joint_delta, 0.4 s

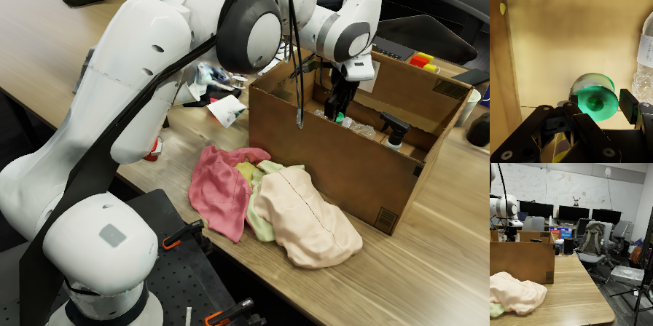R joints 24 45 -7 -82 5 124 84, 682 227 157, -3 -1 -100, 93 36 -3, 50. Camera 41 -386 845, 35 61 -71, 87 -50 0

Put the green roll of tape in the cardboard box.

R497569502517508569496460
